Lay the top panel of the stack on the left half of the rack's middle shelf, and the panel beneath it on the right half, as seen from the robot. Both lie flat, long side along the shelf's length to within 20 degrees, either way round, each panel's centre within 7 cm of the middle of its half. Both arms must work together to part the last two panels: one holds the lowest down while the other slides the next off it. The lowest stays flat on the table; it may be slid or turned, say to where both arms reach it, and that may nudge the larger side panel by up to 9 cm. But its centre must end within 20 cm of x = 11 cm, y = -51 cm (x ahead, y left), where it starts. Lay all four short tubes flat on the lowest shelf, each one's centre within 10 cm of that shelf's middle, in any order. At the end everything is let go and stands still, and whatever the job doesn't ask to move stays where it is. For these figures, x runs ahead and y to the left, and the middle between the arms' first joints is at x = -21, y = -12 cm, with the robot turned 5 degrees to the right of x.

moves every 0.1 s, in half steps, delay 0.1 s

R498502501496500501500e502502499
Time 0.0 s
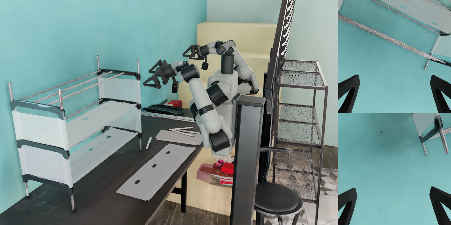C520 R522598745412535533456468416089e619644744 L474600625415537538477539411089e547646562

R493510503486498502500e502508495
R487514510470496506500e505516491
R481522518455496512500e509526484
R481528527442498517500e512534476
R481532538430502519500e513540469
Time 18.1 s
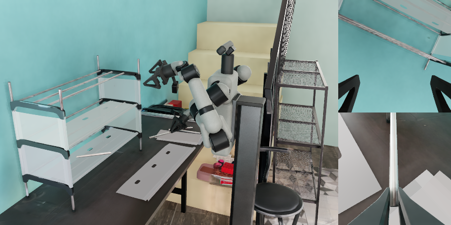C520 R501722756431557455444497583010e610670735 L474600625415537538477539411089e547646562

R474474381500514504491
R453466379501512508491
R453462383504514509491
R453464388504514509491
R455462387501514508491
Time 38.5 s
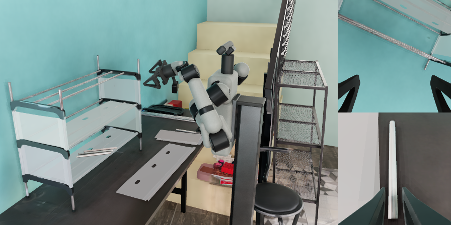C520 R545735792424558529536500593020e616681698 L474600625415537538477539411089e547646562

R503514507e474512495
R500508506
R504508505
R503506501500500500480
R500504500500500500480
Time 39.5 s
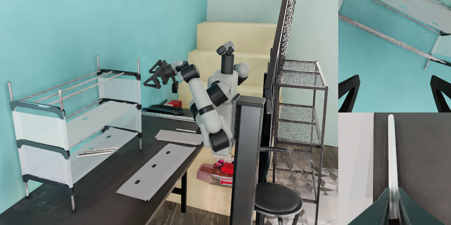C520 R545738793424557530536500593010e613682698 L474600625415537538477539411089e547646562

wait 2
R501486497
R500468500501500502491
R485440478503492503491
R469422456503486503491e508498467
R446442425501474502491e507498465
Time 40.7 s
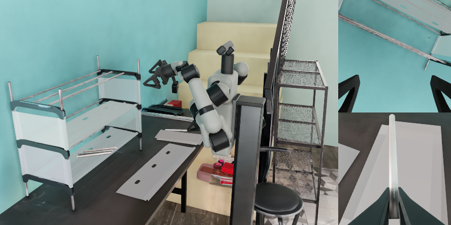C520 R526724766418558504505501600010e618680692 L474600625415537538477539411089e547646562

R428480395501462497491e506498519
R427478398502464499491
R429474397504468500491
R429466399506474504491
R431462403507486508491
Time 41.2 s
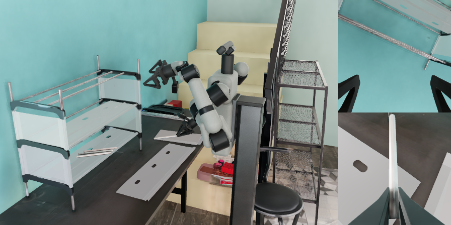C520 R508720738422559479476502597010e619678701 L474600625415537538477539411089e547646562

R438466393510488504491e460336820
R434462373511492506491e406364760
R437458376514498507491e391424662
R439452395514502509491e408500545
R422440408516506517491e431562463
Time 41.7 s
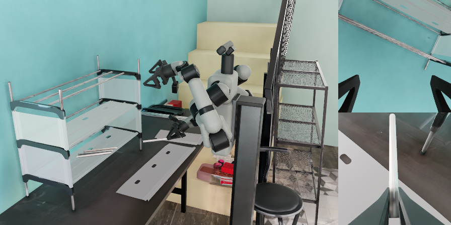C520 R494714712420556478470495595010e611662741 L474600625415537538477539411089e547646562

R407440412507506519491
R405450420506506515491
R397460438509506512491
R394462441506506510491e405554424
R388468452507504508491e403544420
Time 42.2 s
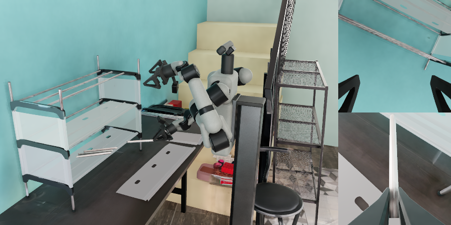C520 R473705690415551485473484595010e590676729 L474600625415537538477539411089e547646562

R389474448504502505491
R388478457505502502491
R384476463506502504491
R384476463506500504491e398492433
R389480460505500502491e403484429
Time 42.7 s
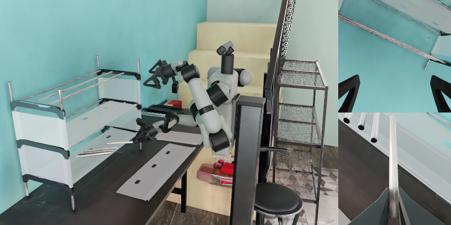C520 R446703679415552490474477594010e565681713 L474600625415537538477539411089e547646562

R413480470503502501491
R434488481
R451494492502502499491
R465502493500500496491
R474502495501500497491
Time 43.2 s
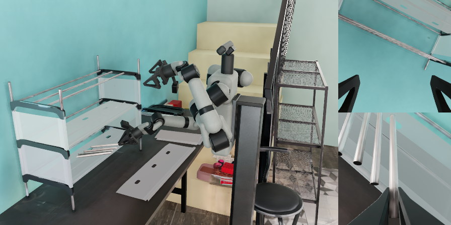C520 R430704673417554491474474593010e549677703 L474600625415537538477539411089e547646562

R478502500501502497491e484494476
R487500501e493498481
R493494499
hold
hold
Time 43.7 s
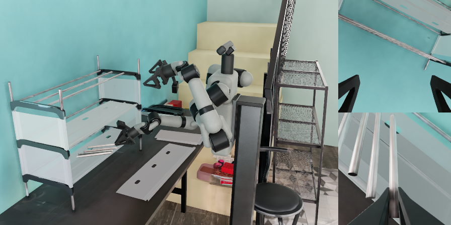C520 R426704673417556493474473593010e545675700 L474600625415537538477539411089e547646562

hold
hold
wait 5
R498498501500500500514
R498498501500500500514
R500498500500500500512
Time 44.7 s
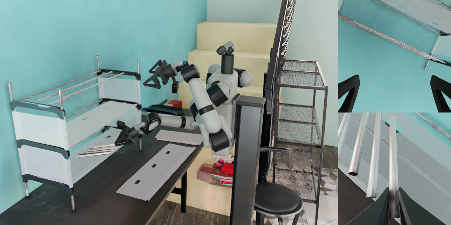C520 R426704672417556492474474593016e545675700 L474600625415537538477539411089e547646562

hold
hold
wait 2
R510490503 L495516504507504495500
R520480507 L490534508512508491500
R551478514 L480572515525518481488
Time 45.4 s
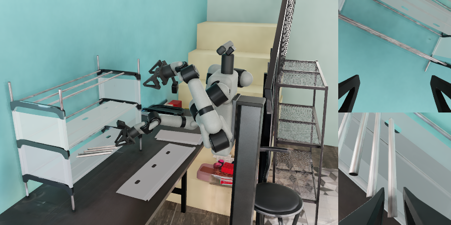C520 R426702673417556492474474593022e547676701 L473601626416538540476541412089e548647563

R581498524 L474598521535526475488
R598522547497502493500 L471608525541524468487e532552521
R602532567494504490500 L472598533545522467493
R598534583488506487508 L467582541546518464490
R593538592486506486508 L464570545545514462493
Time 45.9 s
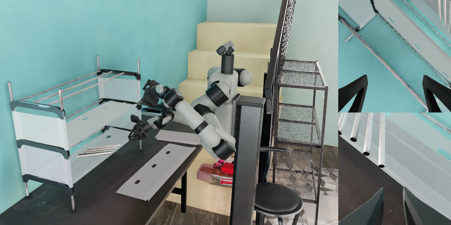C520 R445700683418556491476480595024e563682709 L466625633438538569476574438068e553657566

R593536592486506486509 L465558553543510461490
R593534588488506486505 L466552559542508459494
R591532588488506487506 L470546566540508456492
R591530588490506487500 L474542571538508455495
R591528588493508488500 L480530579535506454491e445482492
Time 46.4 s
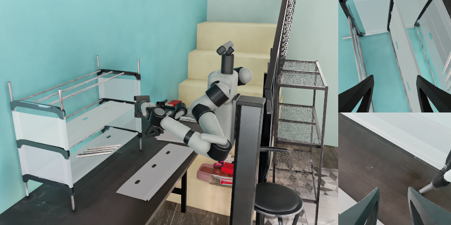C520 R467707709423563490482494598035e586683718 L458641648458528586507596473052e547656564

R588524585493508488500 L484528584533506452494e437474493
R586524586494506490500 L493524591530506451490
R584520587496506489500 L503524600525508449493
R582518596503508490500 L515522608518510448490
R578514593503506490500 L521520612513508447493
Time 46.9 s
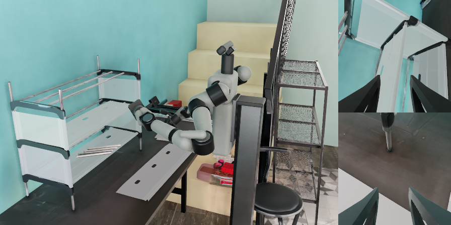C520 R488711734428569492490501600036e605676728 L456652672474519595553585498036e531650564

R582520586500506489500e563464511 L533514614507508452489e424490541
R579518585501508491500e555466504 L541512619504506451493e450546563
R581520588501508491500 L554508618500506457490
R582524592498508490500 L560512612496506463494
R577522585498508490500 L573524606490508470491
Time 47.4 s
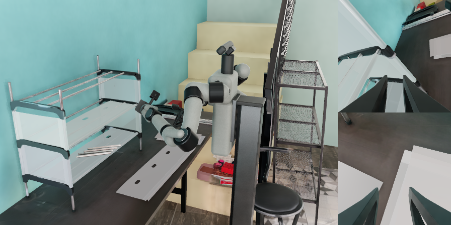C520 R508713760431573500499500600036e619668731 L468661700489526596586551496018e515652575

R572518583499508492500 L575526601487508473494
R551514557500504494500 L578536592483508479494e467522578
R535510538500504494500 L584540587483508483500e467516580
R513504512 L581544579481506490500
R502500506 L580548576481508495500
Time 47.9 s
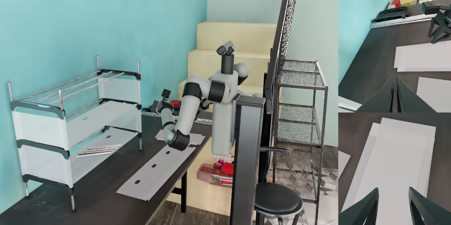C520 R521716776436576503505500600036e624664729 L490673724504542591594529482004e509660595

L586554569483510500496
L586558565484512504500
Re497508493 L588570557484514509500
Re498510490 L581576552486516512500
L574580539491518514500
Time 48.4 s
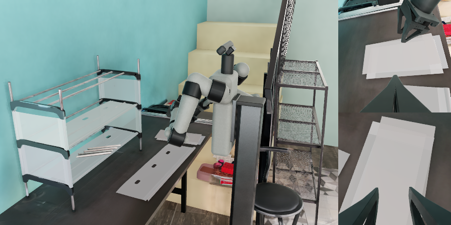C520 R521716776436577503504500600036e624664729 L514691739514557581591525467000e508665613

L565580532496520517500
L558586522499522518500
L556588516501524519500
L550590512503524518500
L552590511503524518500
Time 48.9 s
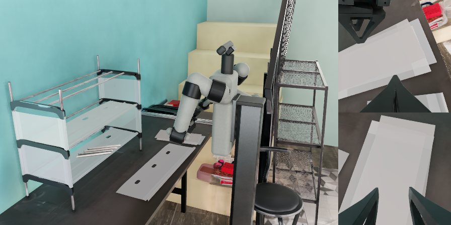C520 R521716776436577503505500600036e624665729 L530715744520563575577537448000e510667623

L540566510503516514500
L528538510504510509500e521516515
Re498508490 L513510510504506505500
Re498508490 L507498508
hold
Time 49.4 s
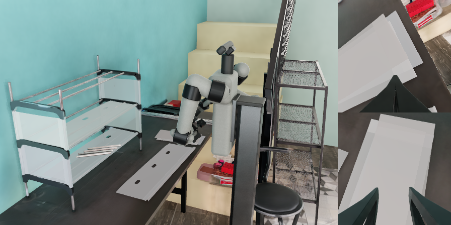C520 R522717777437577503505500600036e623666728 L538728745523564573567544441000e514670627

R499498496
hold
hold
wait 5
R498514501501500497500 L507512508
R496528501500500494500 L515524516
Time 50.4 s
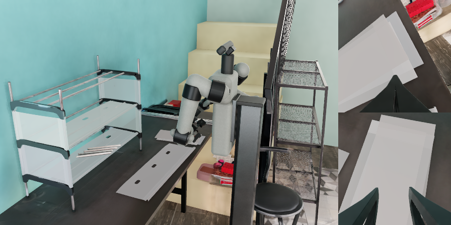C520 R522717776437577503505500600036e623666728 L538728746523564573567544440000e515670628

R493556503500500489500 L523532519
R493576514502502484500 L527532524
R491572510502500484500 L516520517
R486554514504500488500 L504508511
R490530517504500494500 L498506505
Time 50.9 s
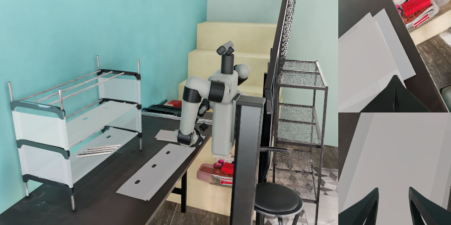C520 R520733774445584500505503600036e618667732 L543736749524565572566543439000e519673633

R496516512 L495508504
R501512513 L498510501
R501514508 L499508503
R500512506 L497504503
R502510506 L498506501
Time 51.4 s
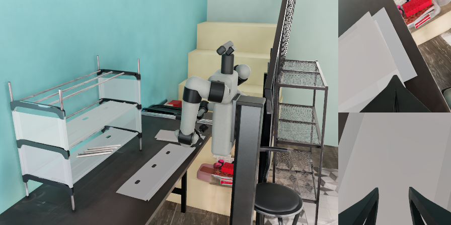C520 R518737775446584501504502600036e615668734 L542738750524564573566544439000e520673634

R504510505 L497506499
R505508507 L497506497
R510508520 L497506497
R515508533 L497506497
R522510549 L497506497
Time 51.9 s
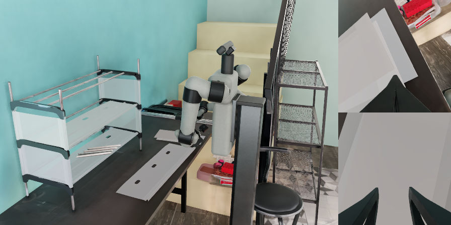C520 R518737777445584501504501600036e614667735 L542738750524564573566544440000e520673634

R528508558 L499506496
R533510560 L499504496
R536512557 L499502498
R539514555
R544518556501502493500
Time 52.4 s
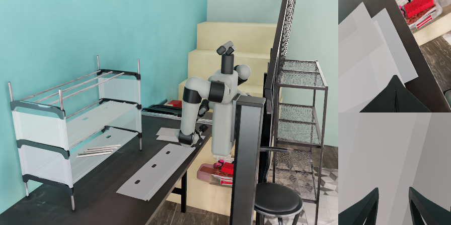C520 R521737788444583501504501600036e613665738 L542738751523564573567544440000e520673634

R549518552501502493500
R555520551502502495500
R561520544500502496500
R563520539500502494500
R568520535500504494500
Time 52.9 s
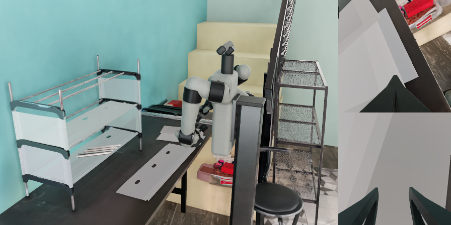C520 R529737800444583502503500600037e614663740 L542738751523564574567544440000e520673634

R569520533500504494500
R571520527500502494500
R574518524499502492500
R575518520499502492500
R573516516e515508479
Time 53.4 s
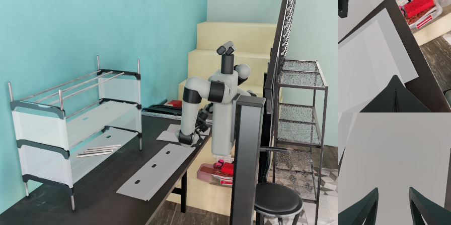C520 R542738807444583502504500600037e617661739 L542738751523564574567544440000e520673634

R574516511e516512474
R573516510
R569514505
R573514505
R567508501
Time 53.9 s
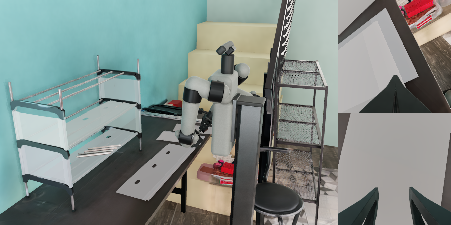C520 R556738811446584502503499600037e621662735 L542738751523564574567544440000e520673634

R563502501e513516469
R540474493493508503500e513522458
R514444488489516511500
R492444475483528522506
R488462464477538529506
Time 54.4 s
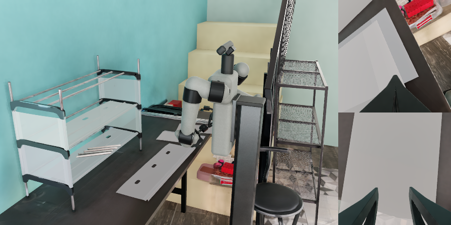C520 R566731809443582502512505599038e624665727 L542738751523564574567544440000e520673634

R495476457471542531506e482552428
R498476458471542531500e472554425
R491472463472544533500
R486466465474542532500
R494470468476542531505
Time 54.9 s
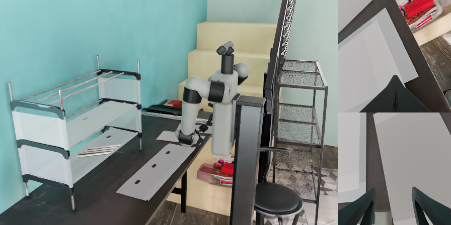C520 R564724798425566507540537584044e620675711 L542738751523564574567544440000e520673634

R501476465473542530505e445540434
R516486465470542532506e442534437
R523490467471540535500
R542504466469536536506
R558516466467536535500
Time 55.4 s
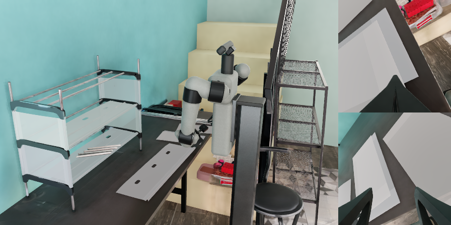C520 R567719789414546522550568554052e610682696 L542738751523564574567544440000e520673634

R572524469465534536506
R573526466467532537500
R559520476476526527500
R541514484483518517500
R519506494490508508500
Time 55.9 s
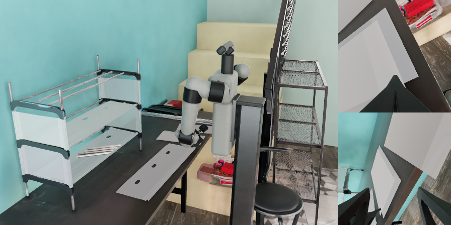C520 R582724781411529535538590522058e606683690 L542738751523564574567544440000e520673634

R508502499
hold
R503498503
R503498503
R503498503
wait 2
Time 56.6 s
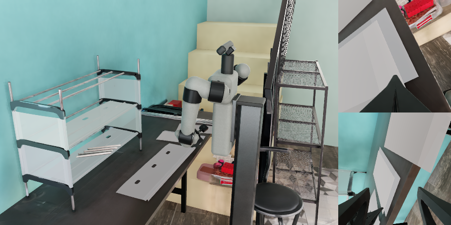C520 R583724781411528536536591518058e606684690 L542738751523564574567544440000e520673634

hold
R502510506497504510500
R504520509494508517500
R506540515489516530500
R500550526486520545500
R492552529485520543495
R487542533488516535495
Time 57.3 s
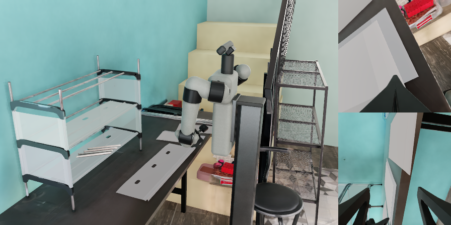C520 R586734783412510547513599503057e603684696 L542738751523564574567544440000e520673634

R471520535496508521487
R460508533500502506490
R460502529503498501489
R465504525502498499494
R481506512501498497461
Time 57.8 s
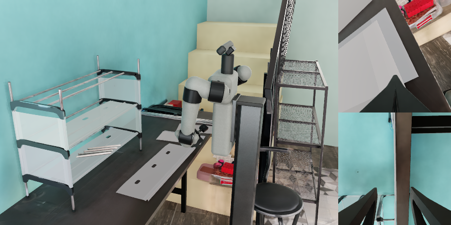C520 R578739790415499552498600499038e598684706 L542738751523564574567544440000e520673634

R493504505501498497464
R498504501501500497480
hold
hold
hold
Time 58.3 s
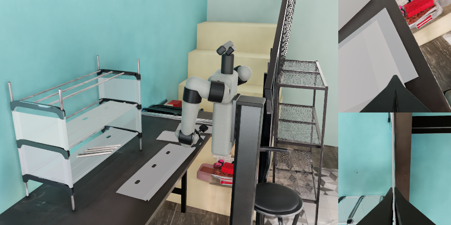C520 R577739791415499552499600499001e597684707 L542738751523564574567544440000e520673634

hold
hold
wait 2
R499484498501498502499
R499468498501496502499
R485446484499486503499 L499486498
